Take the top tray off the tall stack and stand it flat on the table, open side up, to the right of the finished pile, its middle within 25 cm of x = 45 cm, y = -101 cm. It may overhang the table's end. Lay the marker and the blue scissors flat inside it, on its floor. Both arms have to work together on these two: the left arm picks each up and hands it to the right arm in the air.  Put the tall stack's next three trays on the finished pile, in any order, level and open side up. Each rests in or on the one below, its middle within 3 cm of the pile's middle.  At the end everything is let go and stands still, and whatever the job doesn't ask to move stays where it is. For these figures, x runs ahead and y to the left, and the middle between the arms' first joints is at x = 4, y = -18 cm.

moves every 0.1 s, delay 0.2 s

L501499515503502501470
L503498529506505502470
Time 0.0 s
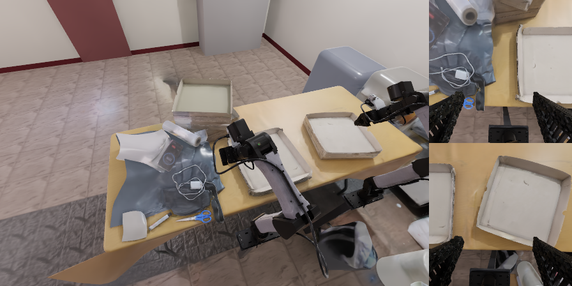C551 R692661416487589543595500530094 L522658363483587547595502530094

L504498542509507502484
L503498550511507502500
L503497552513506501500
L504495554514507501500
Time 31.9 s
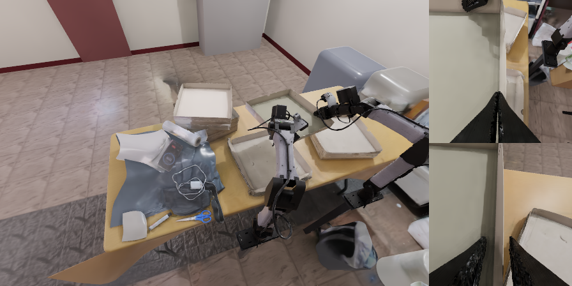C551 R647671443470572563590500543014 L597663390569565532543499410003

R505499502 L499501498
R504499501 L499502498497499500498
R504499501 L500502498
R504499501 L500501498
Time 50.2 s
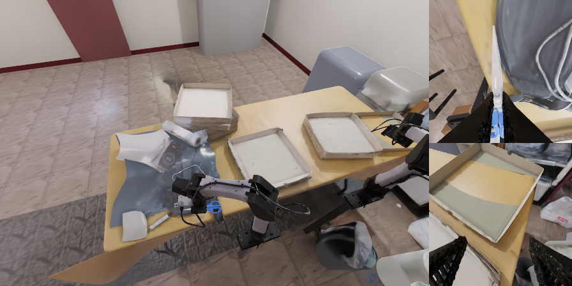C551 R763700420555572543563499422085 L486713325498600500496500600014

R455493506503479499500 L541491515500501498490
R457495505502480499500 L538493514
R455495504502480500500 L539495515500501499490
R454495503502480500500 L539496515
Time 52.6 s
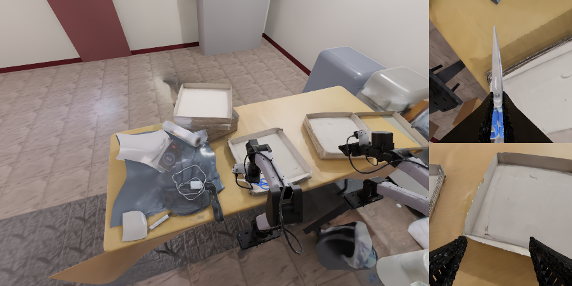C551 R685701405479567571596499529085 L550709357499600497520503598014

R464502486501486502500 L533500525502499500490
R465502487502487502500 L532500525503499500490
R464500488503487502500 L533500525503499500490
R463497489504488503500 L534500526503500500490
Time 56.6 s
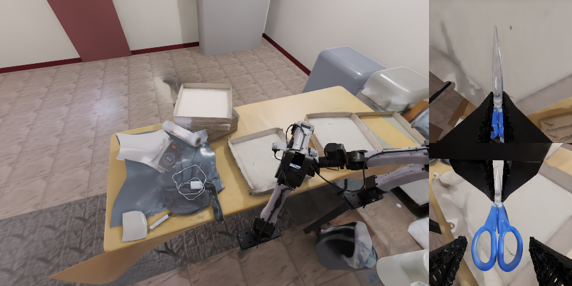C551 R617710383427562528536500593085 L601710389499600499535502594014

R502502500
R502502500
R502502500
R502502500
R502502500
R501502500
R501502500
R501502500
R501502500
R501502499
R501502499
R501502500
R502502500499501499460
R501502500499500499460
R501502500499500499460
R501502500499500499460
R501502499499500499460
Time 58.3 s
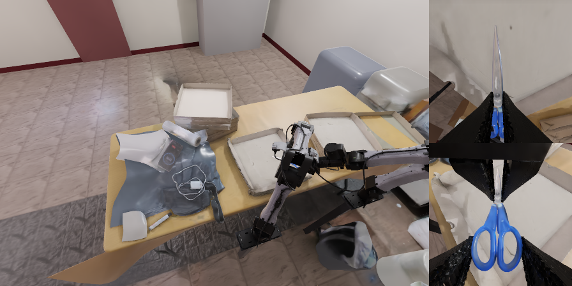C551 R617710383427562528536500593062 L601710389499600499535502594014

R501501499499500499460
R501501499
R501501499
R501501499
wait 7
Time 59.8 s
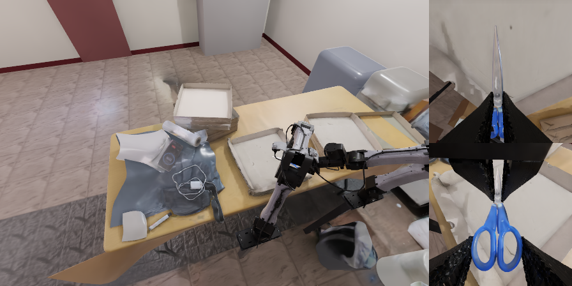C551 R617710383427563528536500593062 L601710389499600499535502594014

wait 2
L501500500500500500540
L500500500500500500540
L500500500500500500536
R495494502502500504490 L500501500500500500509
R494493503503500504490
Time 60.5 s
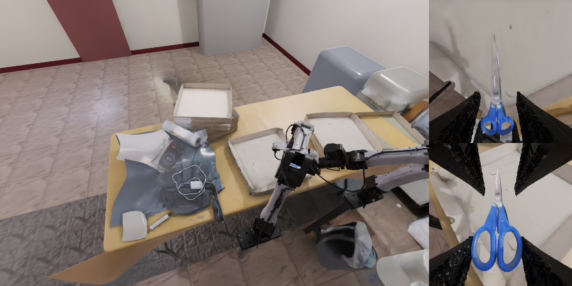C551 R619712381430566526535501594062 L601710389499600499535502594056

R495493504503500504490
R495493504503501504490
R496494503502501504490
R497496502502501502490
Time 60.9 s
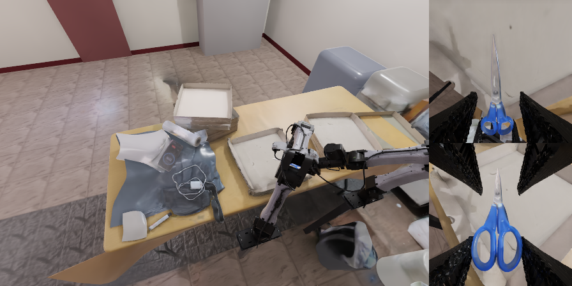C551 R618712382429565526535501594062 L601710389499600499535502594060

R500499502
R514502496 L495488501
R528504491 L491474503
R540499497500504500490 L480474500
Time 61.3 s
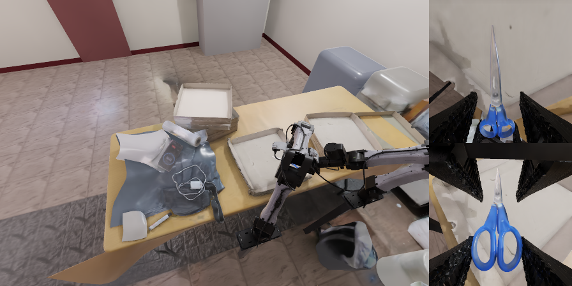C551 R618711382427563527535500594062 L601710389499600499535501594060

R543490507501507501490 L468481495499498501500
R542490513500508499490 L459492488496497503500
R544496514499508497490 L457491481498496502500
R546502511497507495490 L459487477500496502500
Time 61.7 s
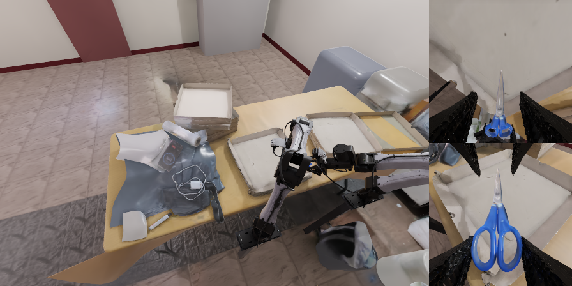C551 R629707384426559534542500591062 L595706391499600499532501595060

R550504516497511494490 L459488472500496503500
R553504521498514493490 L455491471499495504500
R548505512497509493490 L458493474501495504500
R544506508496506494490 L461495477502495504500
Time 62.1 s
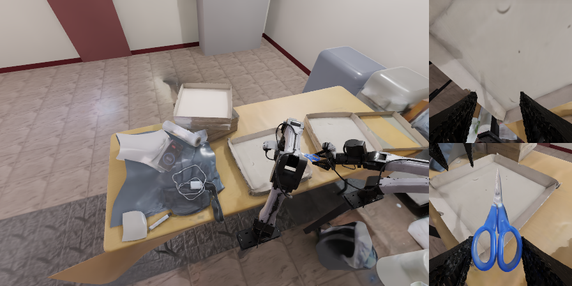C551 R642704390430558542552500586062 L585704385499600497527503596060

R543505506496505495490 L462494480504495503500
R541503505496504496490 L462494483505495503500
R537500504496503497490 L463495483505495503500
R535498504496502498490 L463496483505495504500
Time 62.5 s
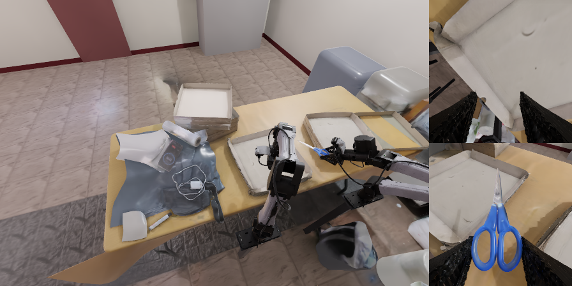C551 R657704398439560551564499577062 L573704377498600495520505598060

R533493505497501499490 L463497482505496504500
R531488506499501500490 L464497482505496504500
R530485507499500501490 L463497482505496504500
R529487507499500501490 L462497482504496504500
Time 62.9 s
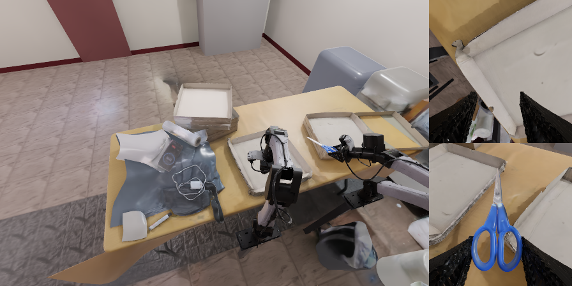C551 R671704403447562557573499569062 L563704370497600496513505599060

R528488507498500502490 L463498482504496504500
R527489507498500502490 L463499481503496505500
R527487508499501502490 L463499479503496505500
R526486509500501502490 L464499480503496505500
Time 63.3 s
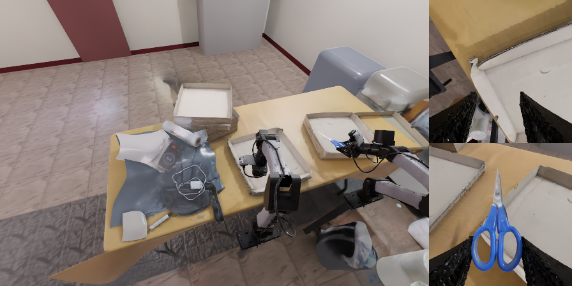C551 R684702409453563562579498562062 L552704365496600497506504600060

R527487510500502502490 L463499479503496505500
R528487511500502502490 L463499479503497505500
R527487511500502503490 L464499479503497505500
R528488511500503503490 L464500479502497505500
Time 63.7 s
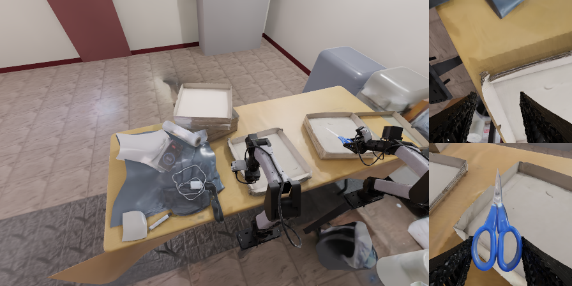C551 R697701415459563566584498554062 L542705358495600497498503600060

R529489511500503503490 L464500479502497505500
R528489511500503503490 L465501480502498506500
R530489512500504503490 L464501479502498506500
R531489513501504503490 L464500479502498506500
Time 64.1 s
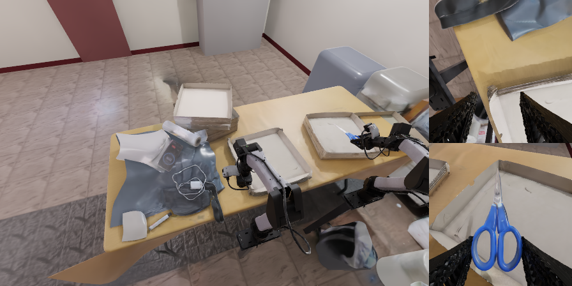C551 R710700420466564569589498546061 L531705352494600497491503600060

R531490513501505503490 L464500480501498506500
R532491515502505503490 L464500481501498506500
R533490516502505503490 L463501481501498506500
R534490516503505502490 L464501481500498506500
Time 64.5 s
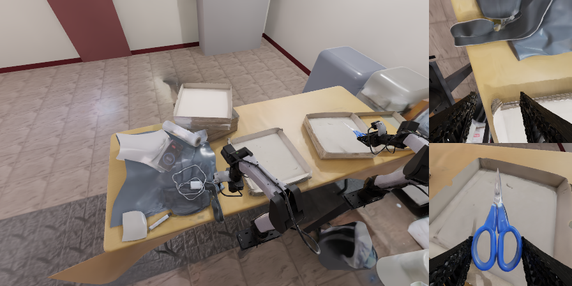C551 R722700424472565571593500537061 L520705346492600497484502599060

R536489517503506502490 L463502482500498506500
R536490517503506502490 L462502483499498505500
R536491517503506502490 L462503484499497505500
R537492517503507502490 L459502486499497505500
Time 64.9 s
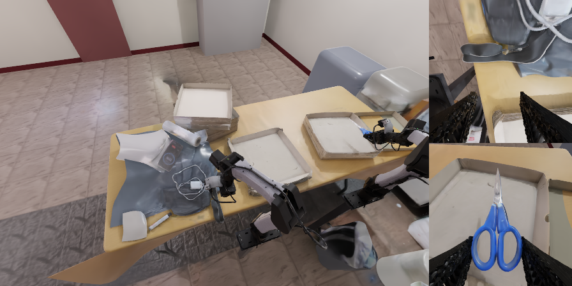C551 R735701429478565573596500529061 L510706340491600497478501598060

R538492516502508503490 L457499488500497507500
R538493516502508503490 L455497490501497508500
R541493517501509502490 L455497489500497508500
R542494516501510502490 L454497489500497507500
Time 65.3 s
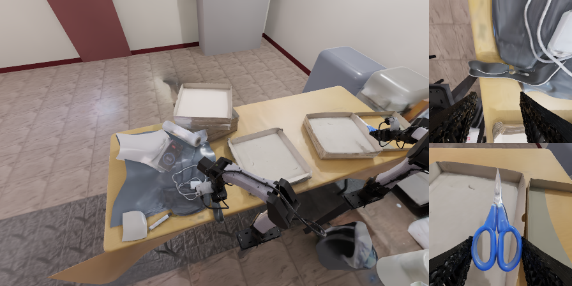C551 R747701434485563576598499521061 L500708335491599495471502596060

R541495516500510502490 L455497488499497507500
R543496515500510502490 L454497487499497507500
R544497515500511502490 L455497487499496507500
R543498514500511502490 L455497487499496507500
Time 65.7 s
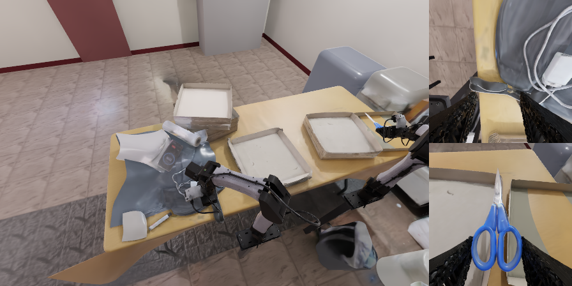C551 R760701440492563577599499511061 L488708331490599494466502594060

R543498514500511502490 L455497486499496507500
R544498515500511502490 L455497485498496507500
R544497515500511502490 L456497485498495507500
R545499514500511502490 L455498485498495506500
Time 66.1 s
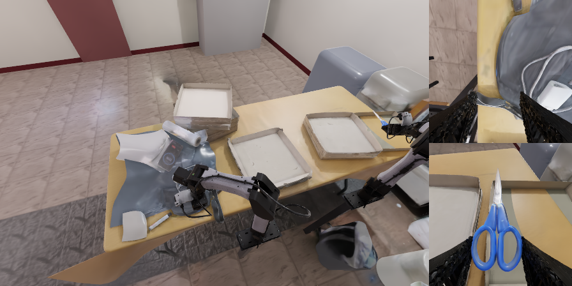C551 R773701445500563578600499501061 L477709327489599494460501592060

R545500514500512503490 L455498484498495506500
R544501513499511503490 L456499484498495506500
R543506514499512503490 L458500483497495505500
R543511514499513503490 L457501483497495505500
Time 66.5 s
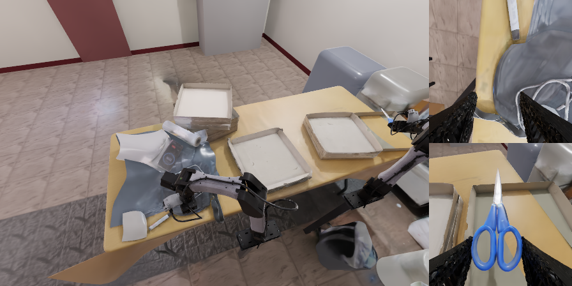C551 R787701450508562578600499491061 L465710323487599492455501589060

R540515513499513503490 L458502484497495504500
R536523513499514503490 L459505483498494503500
R533527514499515502490 L460507483498494502500
R529528514500514501490 L464508483498494501500
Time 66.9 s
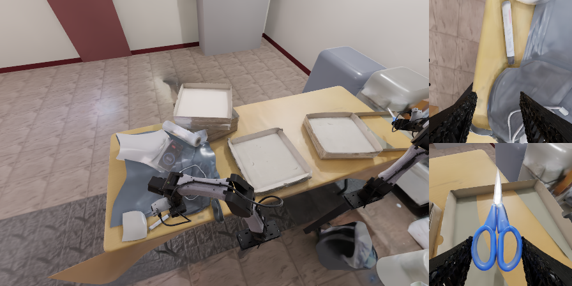C551 R798706455516563576598500480061 L452711320485598492449499586060

R523532515500513501490 L467511483498494500500
R518533515501512500490 L470514484499494498500
R513532516501511499490 L472514485499494498500
R508523514502508499490 L481511488499495498500
